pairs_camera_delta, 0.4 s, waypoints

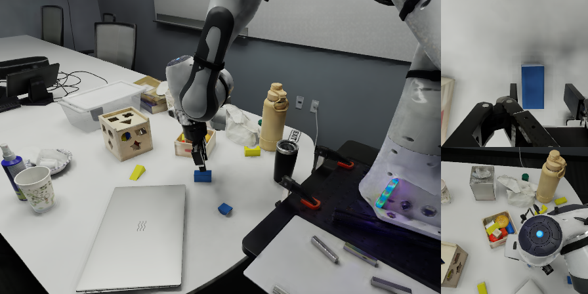R -56 55 908, 17 83 53, -3 55 -84, 56. Camera 599, 1 -85 -53

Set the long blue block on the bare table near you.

position x=-3 y=+38 z=+29 rotation rx=-0.9 ry=-1.7 rz=-0.6 grip=-1
